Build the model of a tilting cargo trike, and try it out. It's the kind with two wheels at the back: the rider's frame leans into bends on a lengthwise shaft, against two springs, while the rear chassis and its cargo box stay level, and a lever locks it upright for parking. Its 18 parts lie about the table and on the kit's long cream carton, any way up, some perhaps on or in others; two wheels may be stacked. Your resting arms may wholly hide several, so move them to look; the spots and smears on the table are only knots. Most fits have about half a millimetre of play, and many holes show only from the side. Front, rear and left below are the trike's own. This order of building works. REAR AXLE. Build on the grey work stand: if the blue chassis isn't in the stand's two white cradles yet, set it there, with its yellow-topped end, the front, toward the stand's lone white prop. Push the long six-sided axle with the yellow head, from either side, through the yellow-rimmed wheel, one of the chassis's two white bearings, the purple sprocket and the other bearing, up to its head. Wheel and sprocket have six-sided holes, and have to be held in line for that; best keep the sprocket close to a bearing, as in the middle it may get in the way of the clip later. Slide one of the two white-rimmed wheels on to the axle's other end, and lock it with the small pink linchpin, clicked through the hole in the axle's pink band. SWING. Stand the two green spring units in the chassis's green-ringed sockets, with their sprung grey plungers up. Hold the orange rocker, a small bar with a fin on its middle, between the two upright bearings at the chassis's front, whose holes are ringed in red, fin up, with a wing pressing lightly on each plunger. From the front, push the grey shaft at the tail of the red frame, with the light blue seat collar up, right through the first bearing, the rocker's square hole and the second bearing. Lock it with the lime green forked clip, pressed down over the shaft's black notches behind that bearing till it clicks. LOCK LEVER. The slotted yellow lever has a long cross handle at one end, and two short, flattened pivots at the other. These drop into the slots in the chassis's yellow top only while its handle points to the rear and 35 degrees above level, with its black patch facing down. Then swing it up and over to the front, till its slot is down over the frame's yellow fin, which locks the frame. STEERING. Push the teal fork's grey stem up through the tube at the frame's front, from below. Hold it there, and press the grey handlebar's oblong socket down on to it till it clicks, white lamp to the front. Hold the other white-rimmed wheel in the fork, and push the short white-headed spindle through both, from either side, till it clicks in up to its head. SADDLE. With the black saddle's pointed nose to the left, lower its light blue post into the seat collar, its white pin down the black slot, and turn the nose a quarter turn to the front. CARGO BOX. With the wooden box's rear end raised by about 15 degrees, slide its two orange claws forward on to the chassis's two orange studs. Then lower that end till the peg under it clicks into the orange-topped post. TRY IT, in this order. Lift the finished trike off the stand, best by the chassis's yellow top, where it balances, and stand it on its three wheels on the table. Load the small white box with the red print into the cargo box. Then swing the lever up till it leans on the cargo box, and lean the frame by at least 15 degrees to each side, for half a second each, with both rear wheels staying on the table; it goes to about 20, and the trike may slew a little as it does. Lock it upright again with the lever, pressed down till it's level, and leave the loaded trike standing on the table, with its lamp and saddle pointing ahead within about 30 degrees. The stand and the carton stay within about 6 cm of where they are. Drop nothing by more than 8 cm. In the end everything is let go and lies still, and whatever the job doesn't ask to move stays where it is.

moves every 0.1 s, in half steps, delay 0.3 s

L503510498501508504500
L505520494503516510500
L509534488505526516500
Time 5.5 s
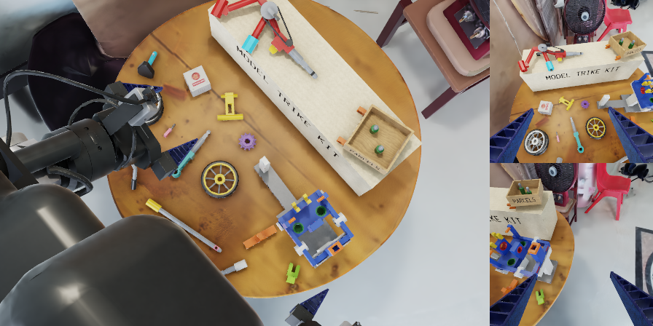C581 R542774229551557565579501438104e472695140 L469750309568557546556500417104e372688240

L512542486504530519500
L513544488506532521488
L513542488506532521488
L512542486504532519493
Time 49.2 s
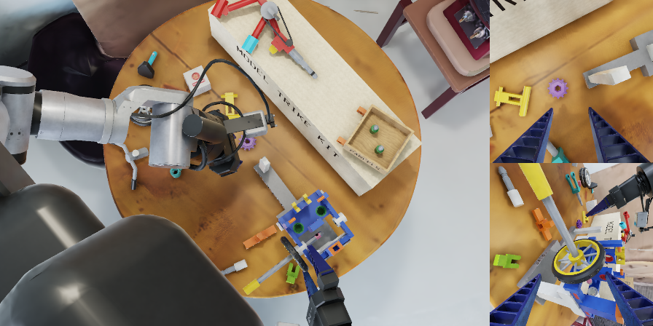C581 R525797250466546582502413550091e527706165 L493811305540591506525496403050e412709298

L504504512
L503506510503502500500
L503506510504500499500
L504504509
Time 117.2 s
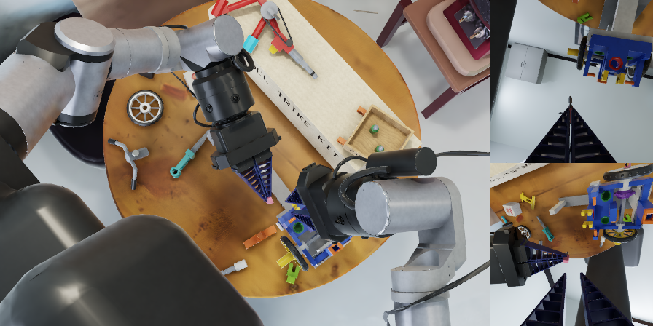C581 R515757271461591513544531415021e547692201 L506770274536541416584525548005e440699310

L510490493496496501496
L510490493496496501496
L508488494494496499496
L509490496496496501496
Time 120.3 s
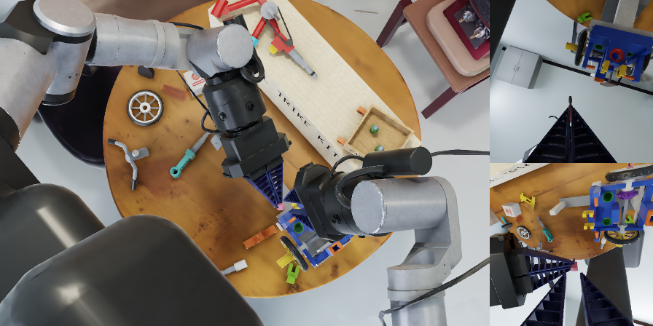C581 R514760272461591513544531416021e546693201 L510766271534550420579531553005e434694316

R496510498
R496510498
R494510499
R494510499
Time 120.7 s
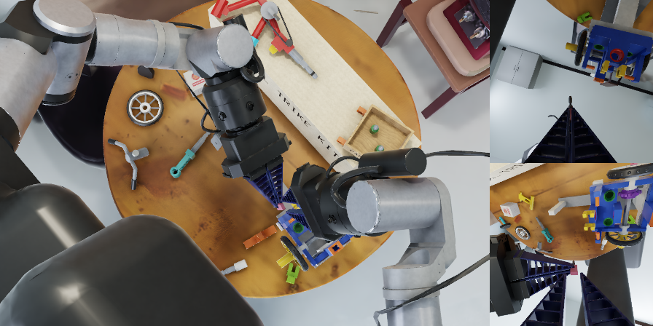C581 R513762272461591513544531416021e545694201 L510766271534550420579531553005e434694316

R494510499
R498506497500498500479
R499502498500498500479
R499500498500500500490
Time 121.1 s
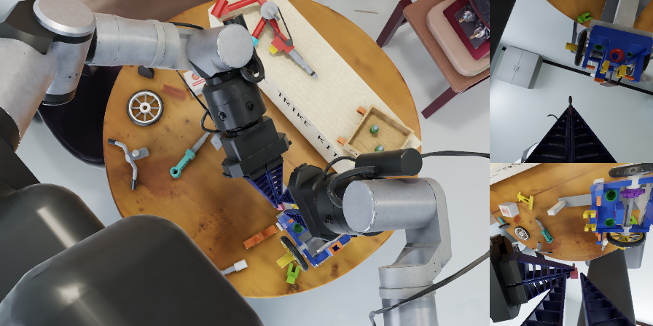C581 R512763272461591513544531416021e544695201 L510766271534550420579531553005e434694316

R499500498500500500490
R499500498500500500490
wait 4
L502500499500500500514
L500500500500500500509
L500500500500500500506
hold
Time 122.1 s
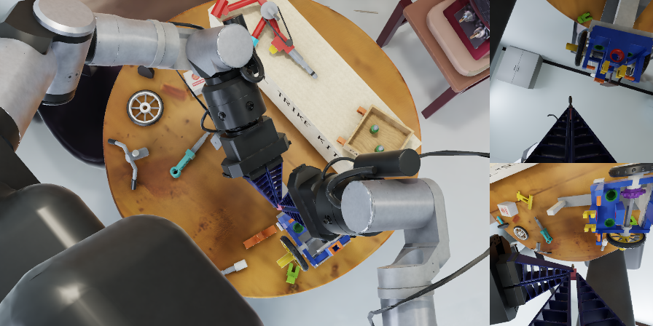C581 R512764272461591513545531416010e544695201 L510766271534550420579531553007e434694316

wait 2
L497494510
L493490518
L493488520
L495488516
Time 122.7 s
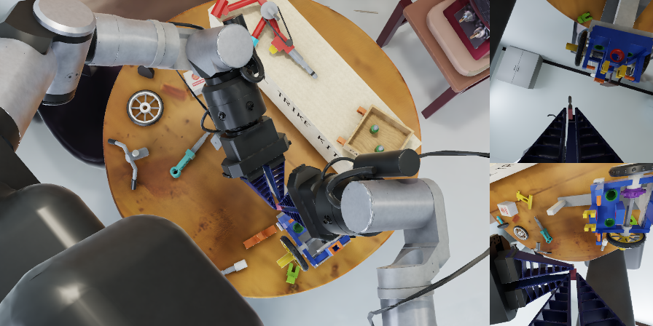C581 R512764272461591513545531416010e544695201 L510766272534550420579531553014e434694317

L497490512
L497490512
L498490511
L498492511
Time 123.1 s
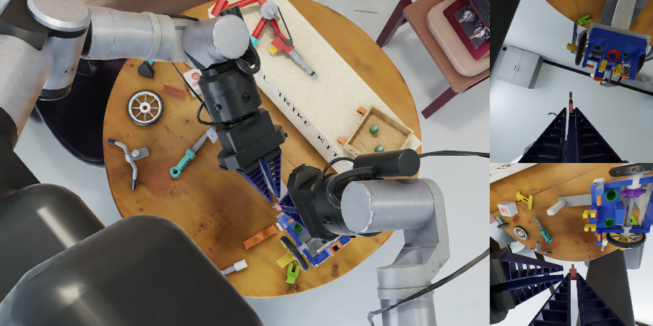C581 R512764272461591513545531416010e544695201 L508765275534550420579531553014e433693318

L498492511
L497494510
L499496506
hold
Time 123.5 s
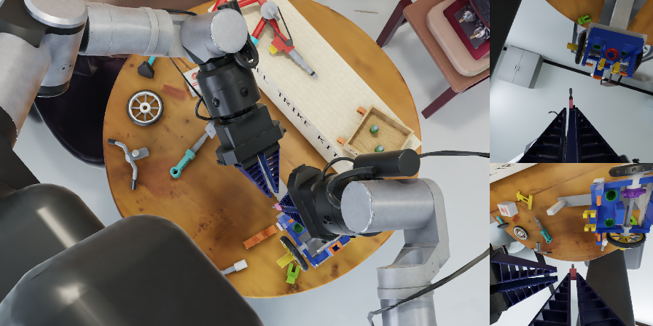C581 R512764272461591513545531416010e544695201 L507763276534550420579531553014e432692319

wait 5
R524508509499500496490 L501506494496494505500
R546516518498498491491 L500514490492488509500
R559518525498498487491 L498520484487484512500
R563520527496498485491 L498522481486482515500
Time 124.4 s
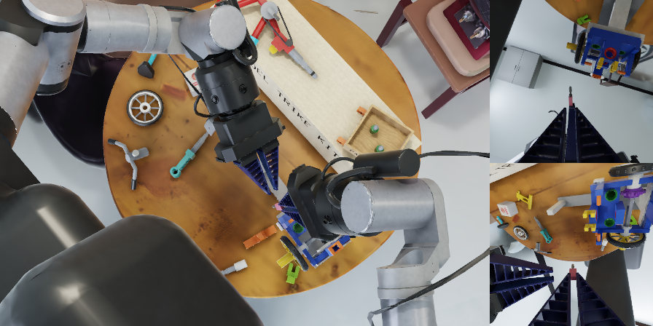C581 R514764272462592512545530416010e544694203 L508763277535550420578532554014e431692319

R564520525498496484491 L500522483488484514500
R564524522498496484491 L498520481490484513500
R564528519497496482491 L500522483488482514500
R562526516497498482491 L497520482488484514500
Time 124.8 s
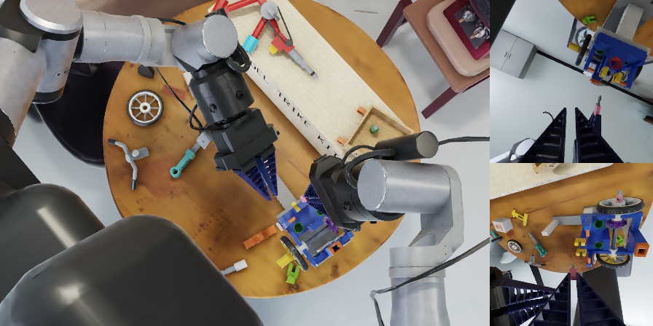C581 R526768277471595510549524416010e544691209 L507766274539546420568544559014e429695316

R558532501496496478491 L498524481486484515510
R558540487495494474491 L498526477485482516510
R538534487497494480491 L497522482490484513506
R523540480497496482490 L495522484490484513500
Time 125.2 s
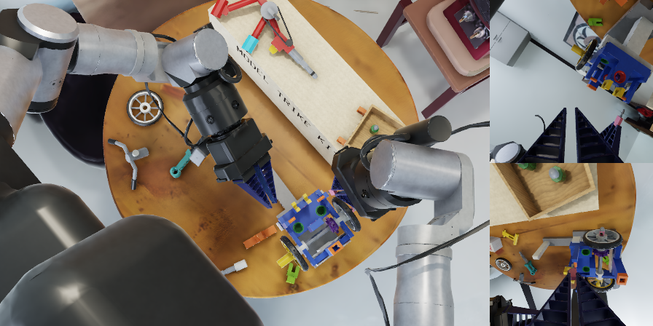C581 R539774279484598507554515417010e543688215 L508770271545543422555555562018e427698314

R521552472496496478491 L500522480486482515500
R512546473497494482491 L498520481488486511500
R500520490498496494490 L498522481488484514500
R497504502 L499528478484478519500
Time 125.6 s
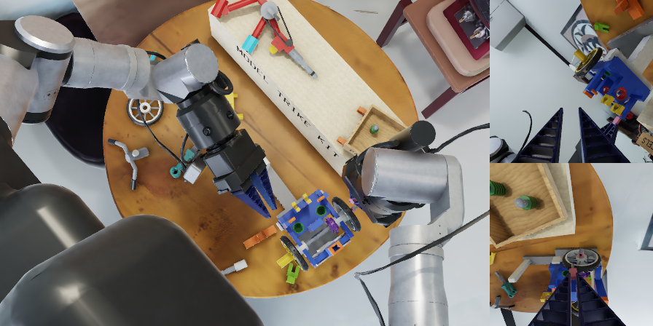C581 R547783274500600503557503418010e542690215 L508775268551541424541566563024e425701311

L497530472480476520500
L496530471480476520500
L496532475483476520500
L498530474483476520500
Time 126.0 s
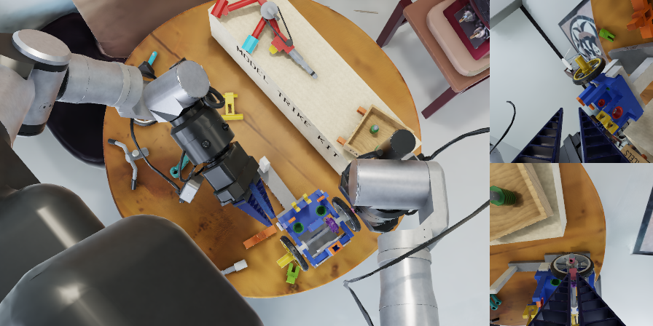C581 R547786272503600502559500419010e541691214 L508779265556539427526575561024e423704307

L498528471482476519500
L498528471482476519500
L500530473482476519500
L501526474483480518500
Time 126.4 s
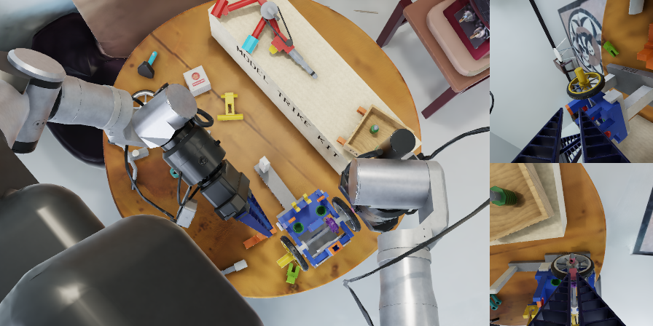C581 R547786273503600502559500419010e541691214 L507785259564539433502586552024e419708301

L500520483490486513500
L502516486494490509500e495510476
L504514485493492508500
L509508488494492505500
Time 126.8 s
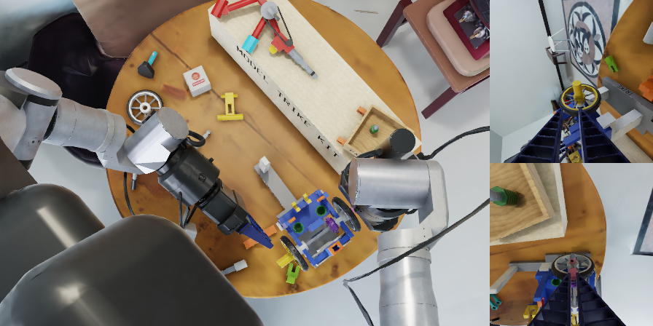C581 R547786273503600502559500419010e541691214 L508790255568540439485590541024e417711296

L504510492495494504500
L503510490495496504500
L504510492496496505500
L504510492498496504500
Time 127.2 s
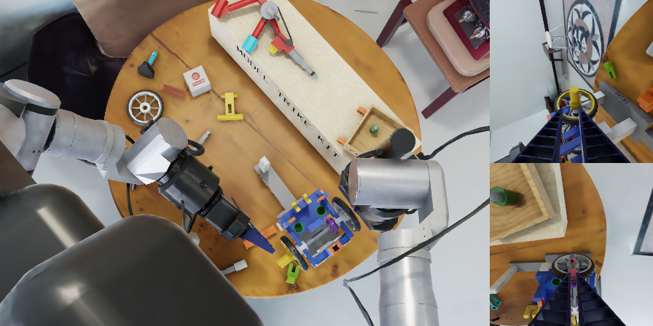C581 R547786273503600502559500419010e541691214 L509792253570540441479591537024e417712293

L504508489498496504500
L501506492
L499502496
L499500496
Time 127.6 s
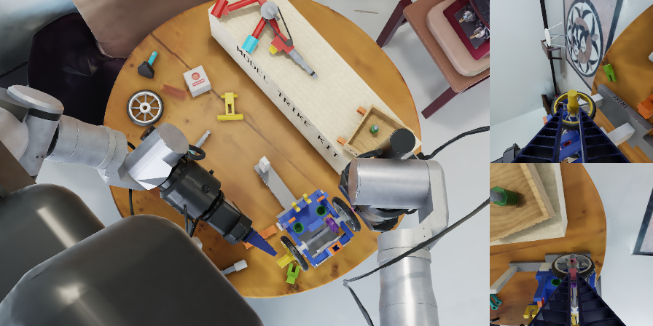C581 R547786273503600502559500419010e541691214 L509794252570541442476591535024e418713291

L499500496
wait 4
L510506493496500498500
L518510487494500495500
L520512493494498495500
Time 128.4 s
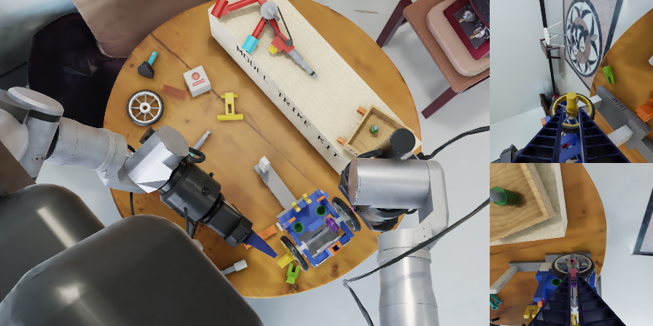C581 R547786273503600502559500419010e541691214 L509794251570541442475591534024e419713290

L514514499496498498500
L510512500497500500500
L510506500
L508506501
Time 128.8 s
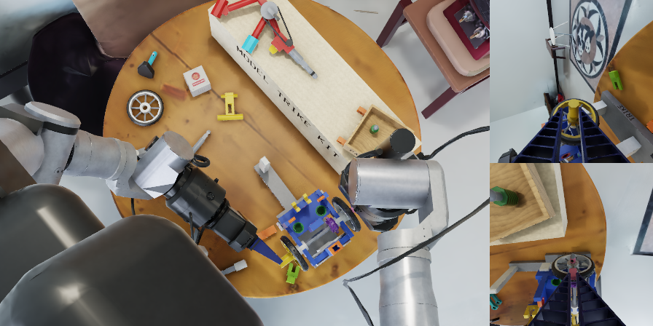C581 R547786273503600502559500419010e541691214 L512796248572536440478593529024e425715285

L509504498
L509504498
L509504498
L506502501500500500477
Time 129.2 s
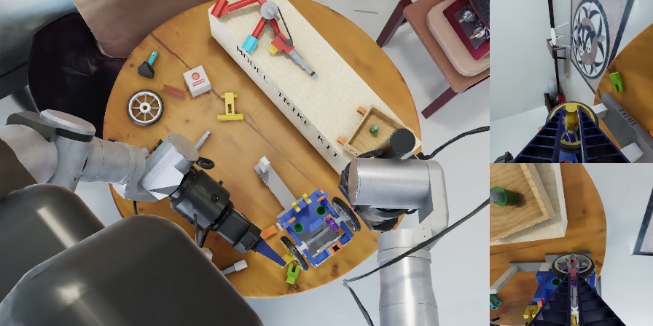C581 R547786273503600502559500419010e541691214 L514797247571535440478593529024e430715283

L502500503500500500477
L501500504502500499486
L501500504502498499486
L501500504500498500486
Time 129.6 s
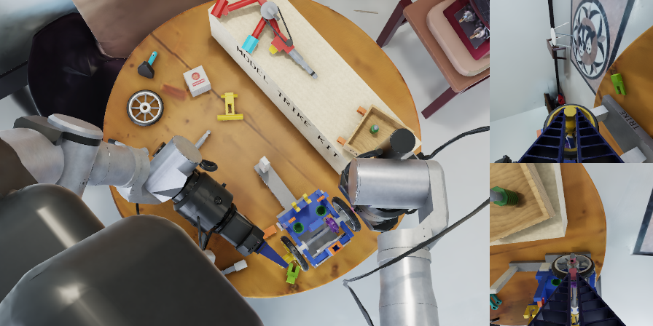C581 R547786273503600502559500419010e541691214 L515798246571535439478593529015e432715282

hold
hold
hold
hold
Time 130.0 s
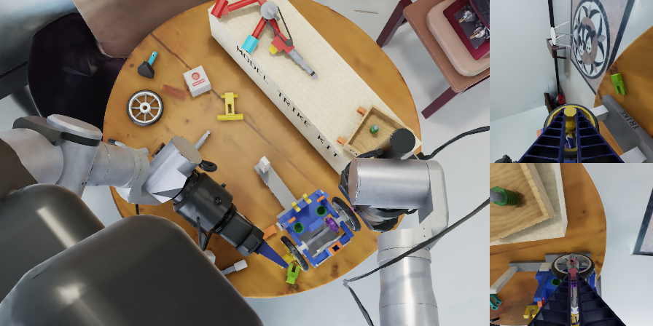C581 R547786273503600502559500419010e541691214 L515798246572535440478593529015e430715284

L500500503514500509490
L500502503526500518490
L500498500531500522490
L500498500533500520490
L500500500533502520490
L499498498533502520490
L499498498520502510490
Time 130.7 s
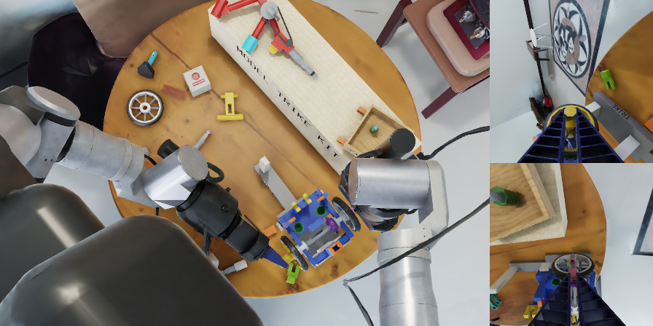C581 R547786273503600502559500419010e541691214 L515799247565557449464581546015e425711295

L499498498507504502490
hold
hold
hold
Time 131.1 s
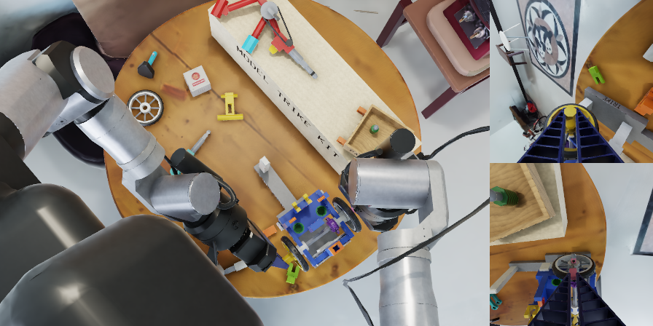C581 R547786273503600502559500419010e541691214 L515799247559569458457571556015e434704305

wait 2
R502506499
R502514499496500498490
R502516499
R502512499
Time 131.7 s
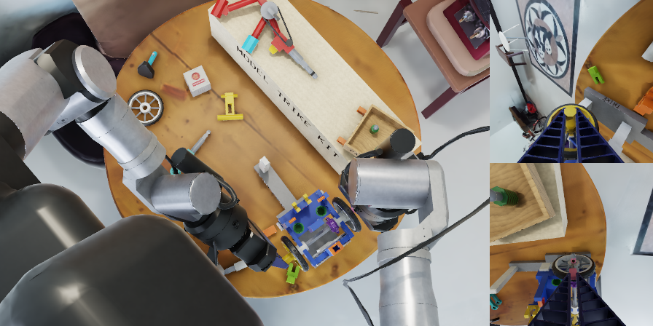C581 R547786273503600503559501419010e541691215 L515799247558569458457570557015e435704305

R505512496
R502512496
R500512497
R500514497
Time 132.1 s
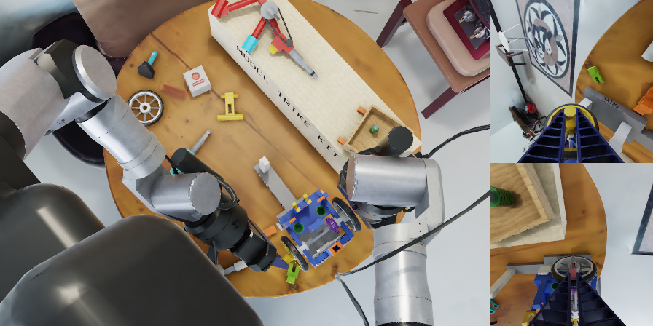C581 R547789273503600501559499419010e539692217 L515799247558569458457570557015e435704305

R500510497
R500508497
R502510499
R502510499
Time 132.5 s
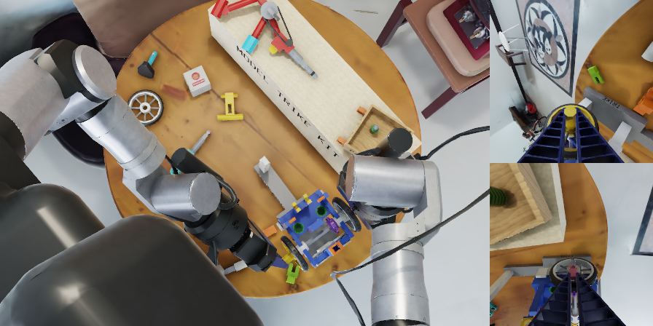C581 R547791273503600501559499419010e538692218 L515799247558569458457570557015e435704305

R500504497
hold
hold
hold
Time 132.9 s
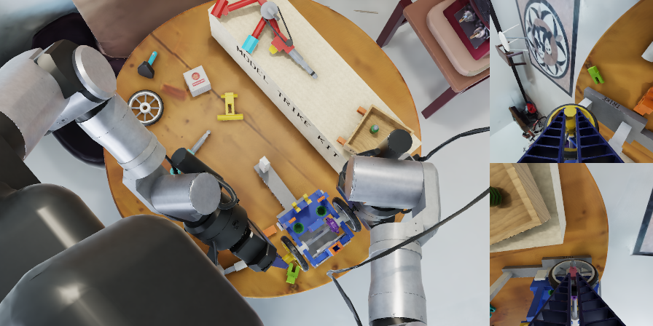C581 R547792273503600501559499419010e537692218 L515799247558569458457570557015e435704305

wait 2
R502502499500500500514 L500500500500500500514
R502502499500500500510 L500500500500500500510
R500500500500500500507 L500500500500500500508
hold
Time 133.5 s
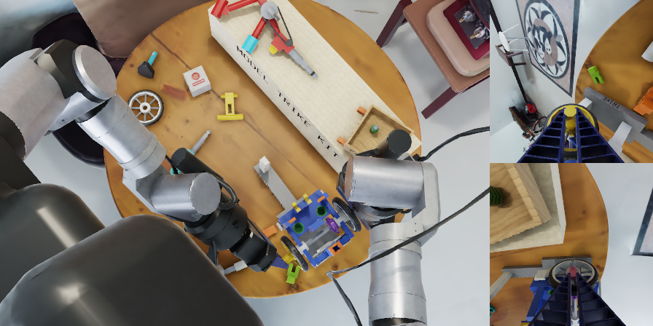C581 R547792273503600501559499419012e537692218 L515799247558569458457570557016e435704305

hold
hold
R500490500 L494492505
R500478500 L486484508
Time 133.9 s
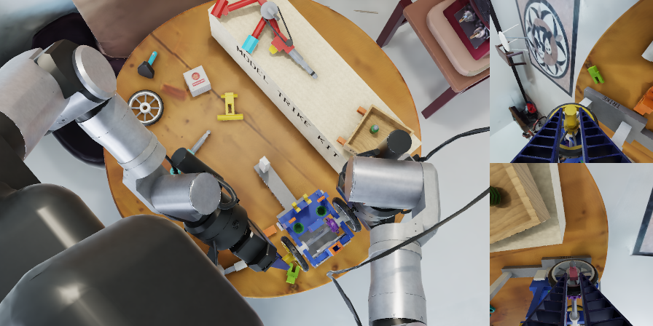C581 R547792273503600501559499419019e537692218 L515799247558569458457570557025e434704306

R501460502 L473472518
R500446503 L466464521
R499464506 L478476511
R498486507 L493492500
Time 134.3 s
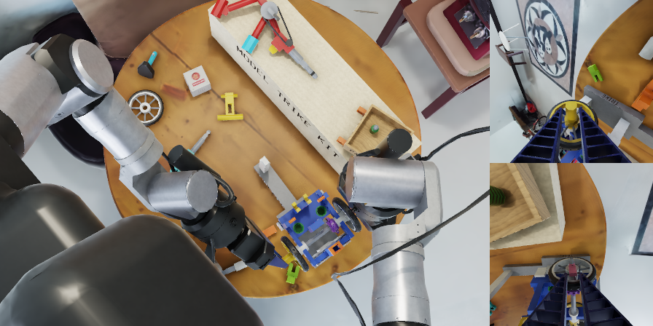C581 R548788272504600500559498419019e539692216 L512795249559569458457570557025e433702308

R497498502
hold
hold
hold
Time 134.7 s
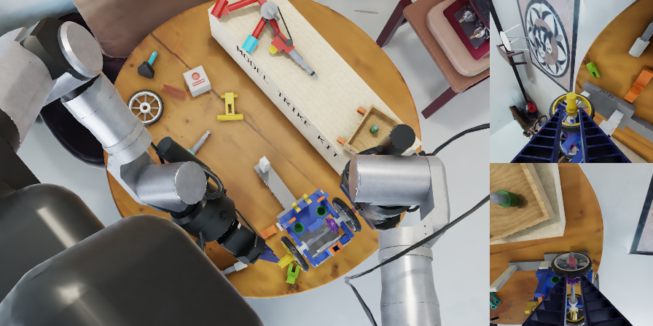C581 R548784273504600501559499419019e542690214 L510793250559569458457570557025e429698313

R503492510505496496500 L484492522
R506484521510490493500 L470484543
R510480527510486490500 L463478558
R510478530512486489500 L463474553
R512474536513484488500 L462476556
R508484521508490494500 L477486532
R508482524508490494500 L477486532
